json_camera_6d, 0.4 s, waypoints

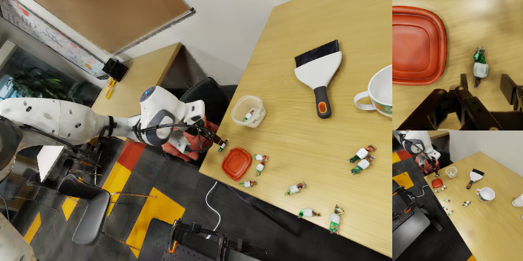R 82 40 856, 67 45 59, -50 -31 81, 46. Camera 631, -67 -44 -59
{"arm": {"position": [0.082, 0.040, 0.856], "rotation": [-0.547, 0.837, -0.013, -0.499, -0.314, 0.808], "gripper": 0.046}}

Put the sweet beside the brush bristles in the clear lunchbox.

{"arm": {"position": [0.106, 0.057, 0.881], "rotation": [-0.568, 0.822, 0.037, -0.467, -0.360, 0.808], "gripper": 0.046}}
